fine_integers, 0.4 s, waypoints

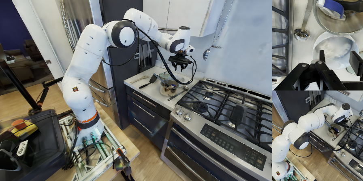R 784 -98 244, 30 6 -95, -23 97 -1, 44. Camera -38 -511 634, 51 63 -58, 77 -64 -2
78424,-9845,24385,-3285,28069,408,4371

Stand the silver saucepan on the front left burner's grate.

69521,-6202,25721,-11903,27133,-145,4393
